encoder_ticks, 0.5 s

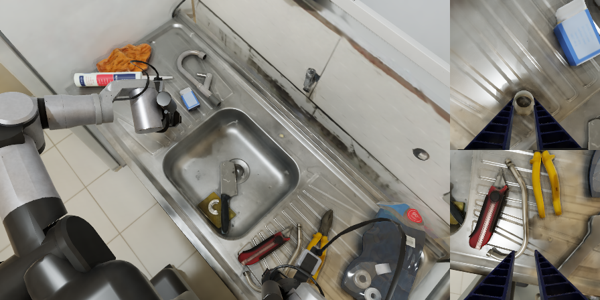R joints -75 -55 63 -136 -69 92 -5, 280 -98 98, 25 7 -97, 21 -98 -1, 31. L joints -21 88 -33 -103 64 64 9, 346 491 20, 22 26 -94, 77 -64 0, 29. Camera 197 30 925, 24 27 -93, 75 -67 0
1199,1424,2767,495,1266,3090,1994,31,1813,3051,1670,874,2771,2772,2154,29

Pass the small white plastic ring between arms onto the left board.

1172,1428,2799,494,1267,3080,2013,30,1812,3043,1666,880,2764,2770,2154,49
